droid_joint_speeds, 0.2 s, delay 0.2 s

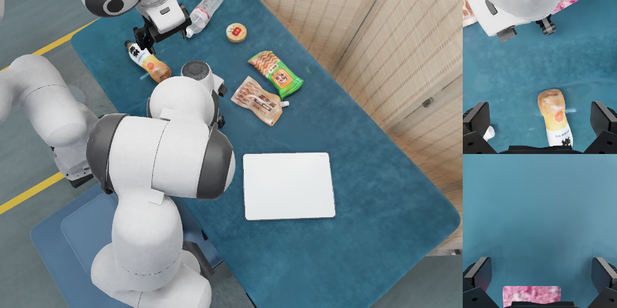R joints 34 25 11 -135 -13 158 -14, 340 120 18, -1 -1 -100, 44 -90 0, 85. L joints -1 -41 -1 -153 0 112 45, 331 245 323, 1 1 -100, -100 2 -1, 85. Camera 172 -295 1089, 16 24 -96, 83 -56 0

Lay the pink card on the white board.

[0.05, -0.09, 0.01, -0.19, -0.02, 0.10, 0.09, 0.00, 0.00, 0.00, 0.00, 0.00, 0.00, 0.00, 0.00, 0.00]
